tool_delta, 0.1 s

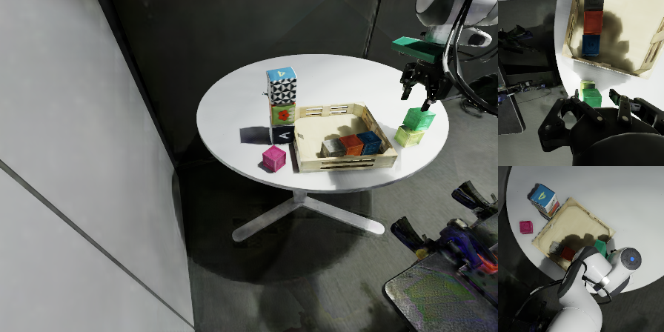R 457 424 636, -9 99 -10, -27 8 96, 74. Camera 568, -6 71 70, 100 9 0

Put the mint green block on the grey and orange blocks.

R449507491503504497499
